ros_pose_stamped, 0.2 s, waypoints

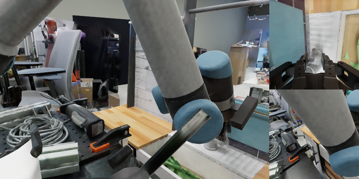R 685 -191 205, 54 10 -84, -84 -5 -55, 30. Camera 138 -472 505, 55 79 -28, 82 -57 0
pose: {position: {x: 0.6849, y: -0.1911, z: 0.2045}, orientation: {x: -0.704, y: 0.650, z: -0.171, w: 0.231}}
gripper: {position: 0.0303}

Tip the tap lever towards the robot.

pose: {position: {x: 0.6784, y: -0.1907, z: 0.1996}, orientation: {x: -0.704, y: 0.650, z: -0.169, w: 0.232}}
